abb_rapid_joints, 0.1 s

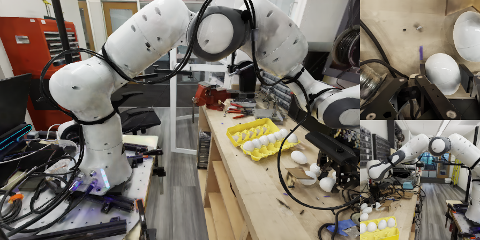R joints -4 54 -2 -73 3 127 -9, 742 -63 27, -1 1 -100, -4 100 1, 49. Camera 220 -484 467, 3 90 -44, 100 -3 2
MoveAbsJ [-3.6,53.8,-2.0,-73.4,3.3,127.4,-9.4], vmax, fine, tool0;
g_MoveTo 48.7;

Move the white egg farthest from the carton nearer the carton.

MoveAbsJ [-3.4,49.7,-2.2,-76.3,2.9,126.7,-9.8], vmax, fine, tool0;
g_MoveTo 29.9;
